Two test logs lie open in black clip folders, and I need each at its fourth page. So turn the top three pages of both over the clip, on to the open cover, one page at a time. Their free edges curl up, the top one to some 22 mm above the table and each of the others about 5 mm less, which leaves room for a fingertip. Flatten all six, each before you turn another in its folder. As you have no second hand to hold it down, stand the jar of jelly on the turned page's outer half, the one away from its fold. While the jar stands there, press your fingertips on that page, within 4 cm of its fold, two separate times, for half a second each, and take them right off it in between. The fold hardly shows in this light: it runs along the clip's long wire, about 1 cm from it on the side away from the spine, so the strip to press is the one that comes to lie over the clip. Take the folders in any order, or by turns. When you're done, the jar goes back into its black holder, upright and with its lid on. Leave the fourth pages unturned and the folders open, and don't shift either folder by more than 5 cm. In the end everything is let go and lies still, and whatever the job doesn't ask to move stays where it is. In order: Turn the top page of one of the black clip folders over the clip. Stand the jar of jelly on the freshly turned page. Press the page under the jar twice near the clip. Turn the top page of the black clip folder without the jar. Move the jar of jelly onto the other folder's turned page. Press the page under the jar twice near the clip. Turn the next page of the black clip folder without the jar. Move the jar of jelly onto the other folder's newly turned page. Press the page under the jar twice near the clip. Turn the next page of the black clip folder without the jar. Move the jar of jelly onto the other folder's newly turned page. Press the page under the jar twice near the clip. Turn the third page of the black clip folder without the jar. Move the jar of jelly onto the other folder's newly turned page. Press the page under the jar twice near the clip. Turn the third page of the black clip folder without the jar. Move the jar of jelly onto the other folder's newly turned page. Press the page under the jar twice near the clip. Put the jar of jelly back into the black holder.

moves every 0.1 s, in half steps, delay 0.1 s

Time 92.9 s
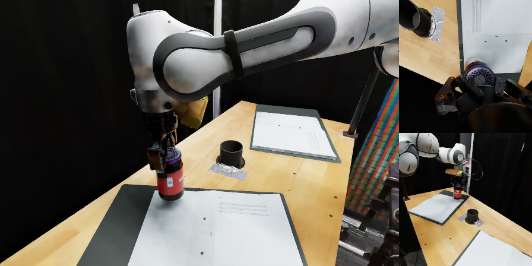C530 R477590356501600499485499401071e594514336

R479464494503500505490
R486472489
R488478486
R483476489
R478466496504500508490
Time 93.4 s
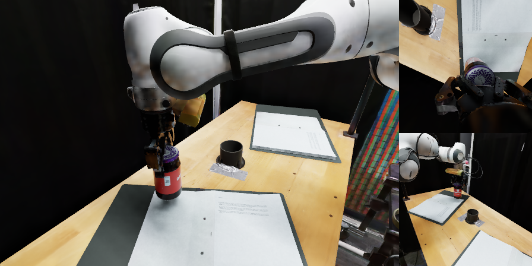C530 R476590355501600499486500401071e593519335

R476456504503502510490
R479452511503504510490
R486460512501504508490
R493476509
R499494504
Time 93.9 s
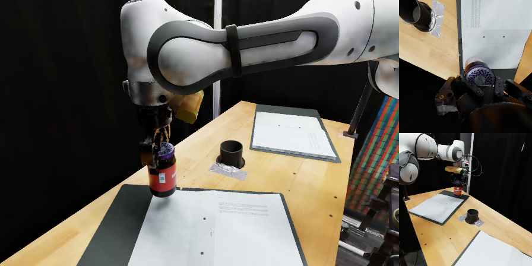C530 R473585354497600501486500401071e593522334

R502504501
R503508500
R504506498
R502504497
Re500490500
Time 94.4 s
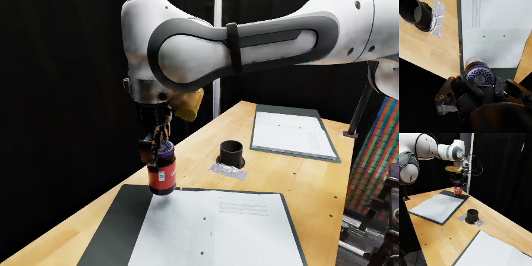C530 R473585355497600501485500401071e593522334

Re500490500
R496498499e500486503
R495496503e502484507
R493494505495502503490e503482510
R491492498495500503490
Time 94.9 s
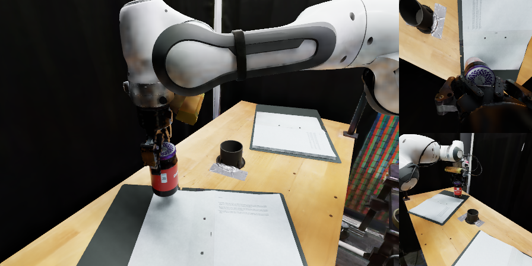C530 R474586356499600503485502401071e593523333

R493492487
R494494475
R494494472
R494494472
R494494475
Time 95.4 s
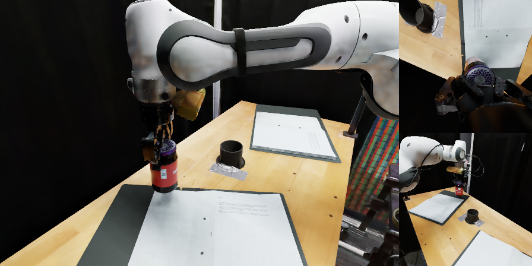C530 R474586358497600501483500401071e593523334

R494494478
R497494485
R497492495
R498492503
R498494506
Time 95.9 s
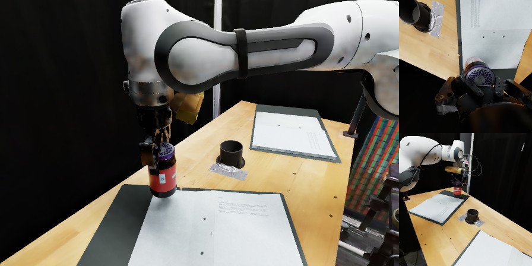C530 R474586354498600501486500401071e593522333

R498496506
hold
hold
hold
hold
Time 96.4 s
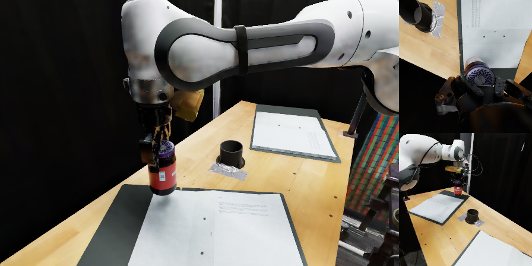C530 R474585355497600501485501401071e593521334

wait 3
R500512497499498502490
R501526496500494503490
R502538494500492503490
R505546494499490504490e525448573
R509544495500492503490
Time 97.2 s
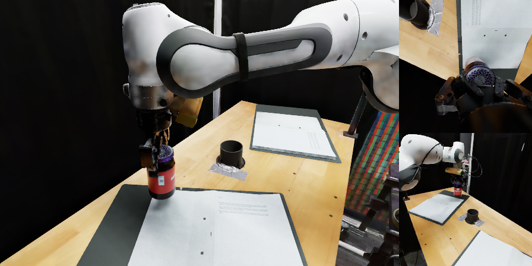C530 R472589354496600500487500401071e594520337

R514534495502494501490
R512518491
R506512489
R500508490
R498504493
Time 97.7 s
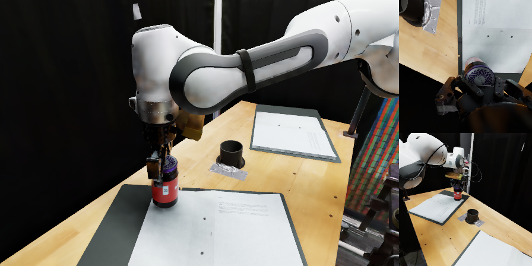C530 R474596354495600499490499400071e596516345

R495508496
R496510499
R494506501
R493510499
R492512501
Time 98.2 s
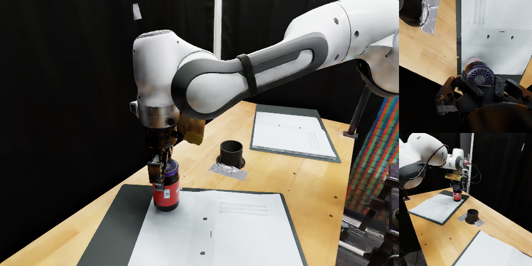C530 R475598354496600499491499400071e596516345

R490510500
R490506500
R488504499
R490504497
R490504497
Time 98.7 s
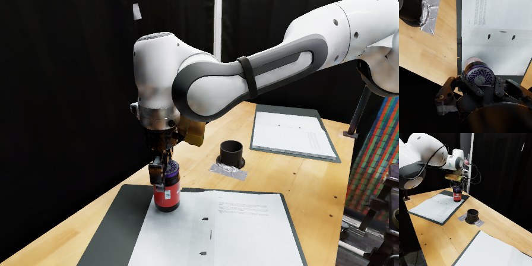C530 R475599354496600500491499400071e596516346

R490504497
R490504497
R490504497
R492504497
R494504498
R496504499
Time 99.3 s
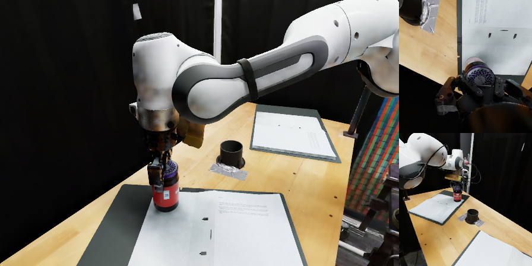C530 R475599354495600501491501400071e596516345

R496502499
R496502499
R496502499497500500517
R497502498497500500517
R498502499498500499517
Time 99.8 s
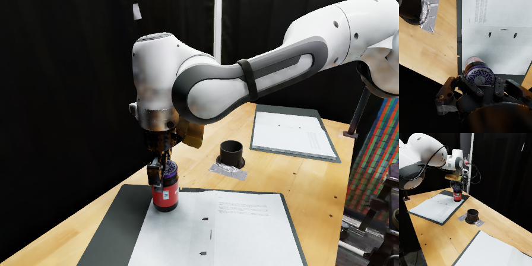C530 R474599354494600501490500400075e596517345

R503504500500498497510
R507508501
R510508500
R512506501
R510502503
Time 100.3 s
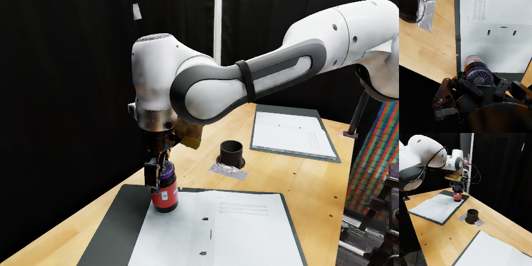C530 R473599353494600500490499401088e596518344

R508498503
R503496502
R502496501
hold
R503482500
